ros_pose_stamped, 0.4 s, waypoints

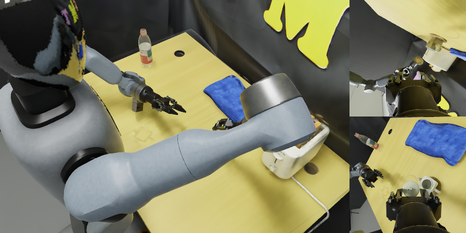R 481 -51 155, -3 62 -78, 51 -66 -54, 55. L 412 102 168, 24 -96 15, 88 14 -45, 48. Camera -30 -500 1026, 37 53 -76, 82 -57 -1
right_pose: {position: {x: 0.4809, y: -0.0511, z: 0.1546}, orientation: {x: -0.909, y: -0.257, z: -0.076, w: 0.320}}
right_gripper: {position: 0.0547}
left_pose: {position: {x: 0.4118, y: 0.1022, z: 0.1680}, orientation: {x: 0.270, y: 0.591, z: -0.596, w: 0.471}}
left_gripper: {position: 0.0478}

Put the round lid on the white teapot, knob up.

right_pose: {position: {x: 0.4920, y: -0.0650, z: 0.1292}, orientation: {x: -0.942, y: -0.262, z: -0.102, w: 0.184}}
right_gripper: {position: 0.0138}
left_pose: {position: {x: 0.4122, y: 0.1035, z: 0.1672}, orientation: {x: 0.270, y: 0.592, z: -0.595, w: 0.471}}
left_gripper: {position: 0.0484}
